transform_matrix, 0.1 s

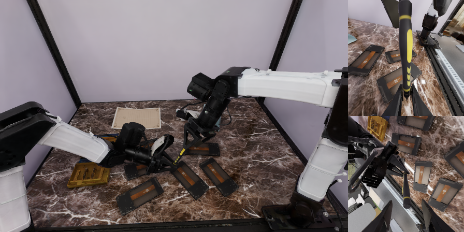R 199 -92 183, -17 47 -87, 51 -71 -48, 55. L 189 -27 88, -16 -90 -41, -97 7 22, 12. Camera -183 1 622, 77 -7 -63, -10 -99 -1
right matrix: 0.846 0.506 -0.168 0.199 0.520 -0.714 0.468 -0.092 0.117 -0.484 -0.867 0.183; gripper: 0.055
left matrix: 0.168 -0.973 -0.157 0.189 -0.434 0.070 -0.898 -0.027 0.885 0.219 -0.411 0.088; gripper: 0.012

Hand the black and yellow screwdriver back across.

right matrix: 0.848 0.508 -0.151 0.203 0.508 -0.698 0.504 -0.077 0.151 -0.504 -0.850 0.170; gripper: 0.050
left gripper: 0.000
